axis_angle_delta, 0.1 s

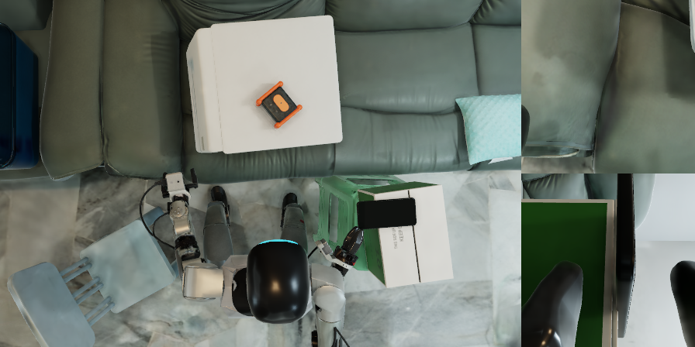R 72 -261 788, 91 -42 -2, 1 -2 100, 40. L 213 280 630, 71 18 -68, 19 -98 -7, 78. Camera 274 24 1900, -4 0 -100, 4 -100 0

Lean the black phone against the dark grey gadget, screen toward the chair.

right position: 2.1 -1.3 0.0; rotation: -0.07 -0.25 -0.97 0.5; gripper: 4.0
left position: 0.0 0.0 0.0
